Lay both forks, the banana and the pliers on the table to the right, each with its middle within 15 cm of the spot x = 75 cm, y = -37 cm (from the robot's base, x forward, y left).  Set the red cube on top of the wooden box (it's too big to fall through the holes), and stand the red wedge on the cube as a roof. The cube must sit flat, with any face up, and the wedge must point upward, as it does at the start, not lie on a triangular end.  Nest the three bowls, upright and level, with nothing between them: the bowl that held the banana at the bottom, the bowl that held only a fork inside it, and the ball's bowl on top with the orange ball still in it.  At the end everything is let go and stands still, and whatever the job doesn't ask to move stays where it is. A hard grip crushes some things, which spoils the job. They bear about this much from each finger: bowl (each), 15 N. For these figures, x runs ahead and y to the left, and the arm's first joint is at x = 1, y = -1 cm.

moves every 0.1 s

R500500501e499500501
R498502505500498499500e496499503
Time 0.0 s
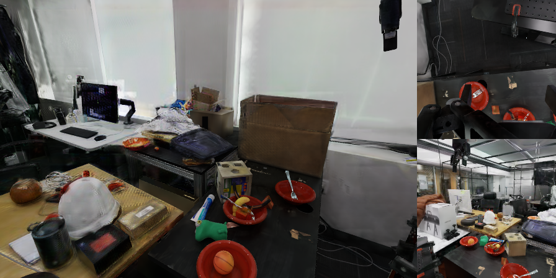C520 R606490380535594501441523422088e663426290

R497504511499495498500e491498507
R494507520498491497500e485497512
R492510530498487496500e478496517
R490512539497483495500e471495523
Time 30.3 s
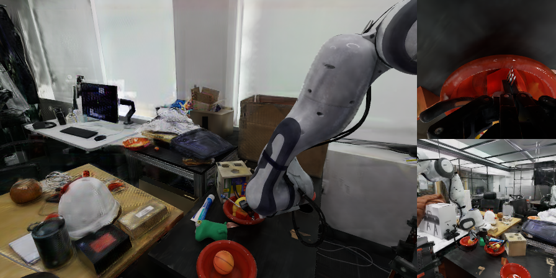C520 R542634411490595530405500468003e582485339

hold
hold
hold
hold
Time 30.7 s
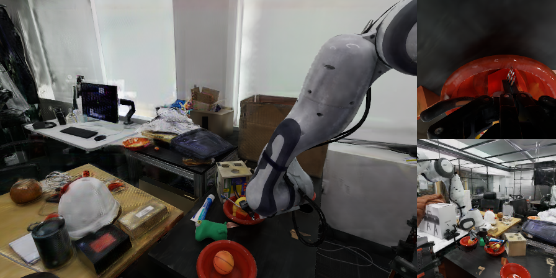C520 R542634411491595530405501468003e581485339

hold
hold
R500492499
R500484499
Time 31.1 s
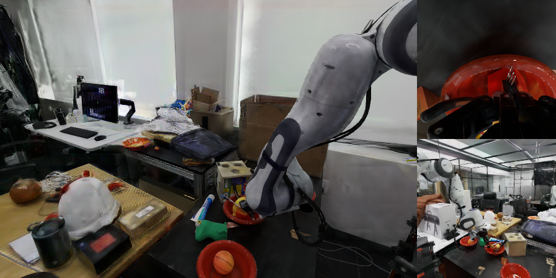C520 R542634411491595530405501468003e581484338

R500473499
R500463498
R502452496
R505444493
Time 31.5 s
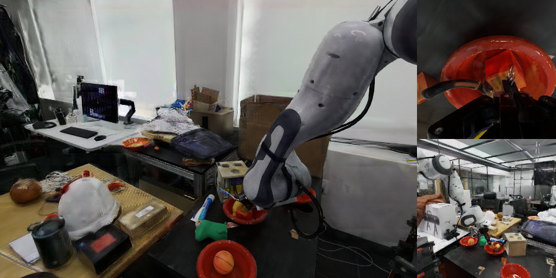C520 R540626413491595531405501468003e582480336

R508447490
R510453488
R511469487
R512482488
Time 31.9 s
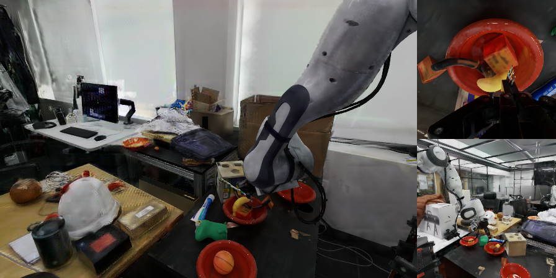C520 R539615413490595531405500468003e583471331

R512491490
R511495492
R509495493
R506494495
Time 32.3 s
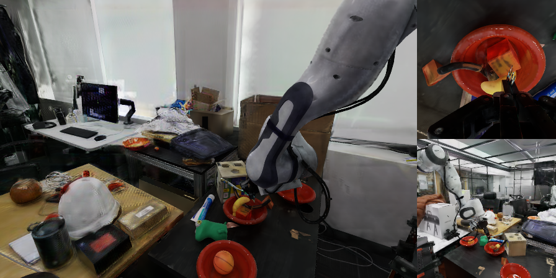C520 R542614411491595530405501469003e584469331

R503493496
R501495498
R500497499
hold
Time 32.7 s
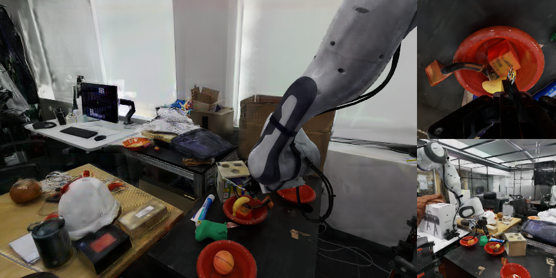C520 R543612410491595529405500469003e585467330

R499502501
R499502501
R499502501
R499502501
R499502501
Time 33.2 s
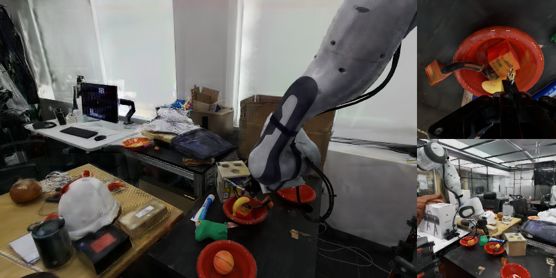C520 R542612410491595529405501469003e585467330

R499502501
R499502501
R499502501
R509492504500501500496
R519482507500502500496
R536469515500504501496
R549457521500505501496
R552458525500505501496
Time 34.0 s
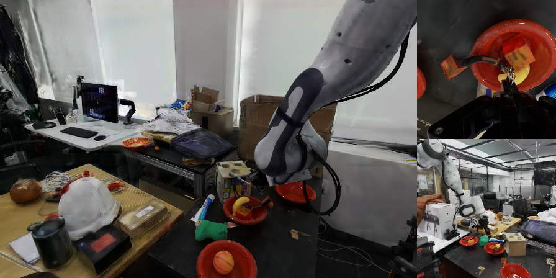C520 R551607415493595530404502472003e589463332

R551464526499505501496
R546473524499504501496
R532483514498503501496
R529489516498503501496
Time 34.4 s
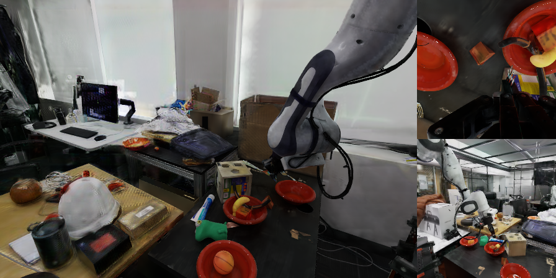C520 R564600424494595531403501477003e596457336

R528493518498503501496
R531495524498503501496
R525496519
R524498523499502502496
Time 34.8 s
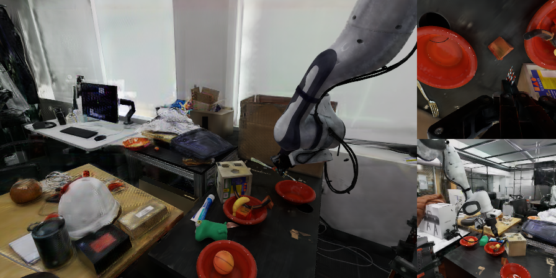C520 R574599430496595531402502480003e600456341

R522500526499502502496
R524501532499503502496
R517500528
R518505531499502501496
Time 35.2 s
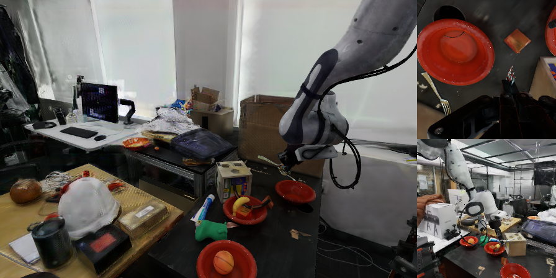C520 R583599437496595531401501483003e604456347

R518509533499502501496
R521514538500503501496
R517513532
R518516534500503501496
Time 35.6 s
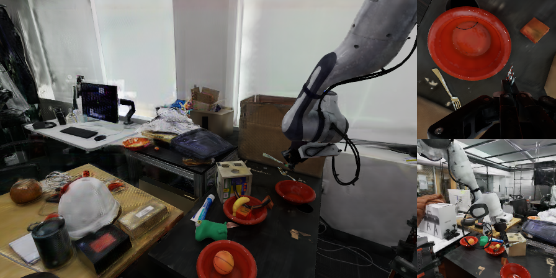C520 R590601445497595531401501486003e607459352

R518518536
R519519540499503501496
R515517534
R515519536500503501496
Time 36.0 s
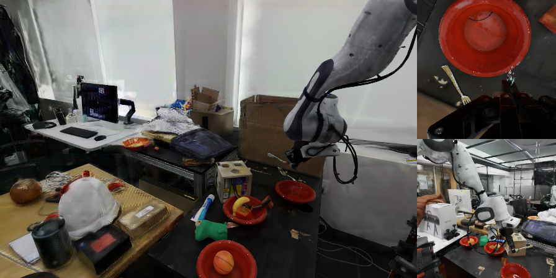C520 R597605453498595530401501490003e609464358

R515522538
R516525541500503501496
R513522534
R512525536
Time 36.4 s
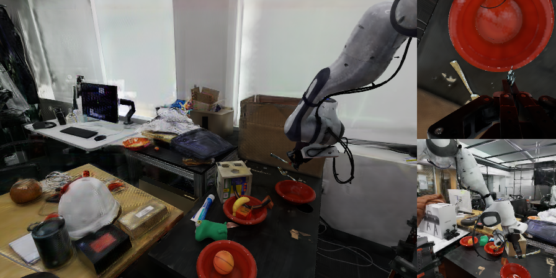C520 R603610462499595531400501493003e611470364

R511528537500502501496
R511532541
R508528535500502501496
R508531536500503501496
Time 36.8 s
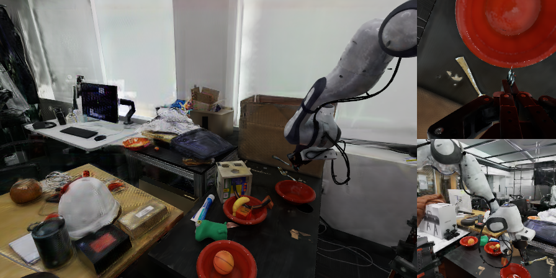C520 R607617470499595530400501494003e613479369

R507534537500503501496
R507538540501504501496
R506532534501504501496
R506535534501504501496
